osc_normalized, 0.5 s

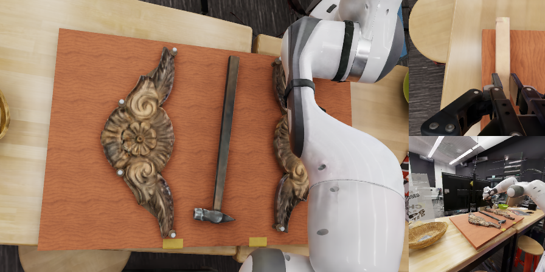R 707 -323 74, -5 -42 -91, -100 8 2, 17. Camera 449 193 732, 12 -24 -96, -5 -97 24

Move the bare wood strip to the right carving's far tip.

[0.002, 0.052, -0.071, 0.000, 0.000, 0.000, 1.00]
